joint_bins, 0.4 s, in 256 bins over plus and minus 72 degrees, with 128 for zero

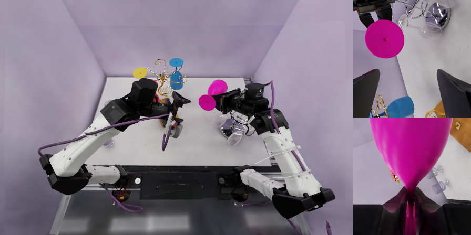R joints 15 62 72 -39 -16 89, 290 -139 350, 74 50 -45, -44 -15 -88, 12. L joints -47 76 90 -44 35 76, 206 -18 377, 7 -91 -40, -55 30 -78, 82. Camera -110 11 858, 51 0 -86, 0 -100 0

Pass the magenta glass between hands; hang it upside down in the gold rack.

143 133 130 125 126 131 0 130 122 124 127 131 136 229
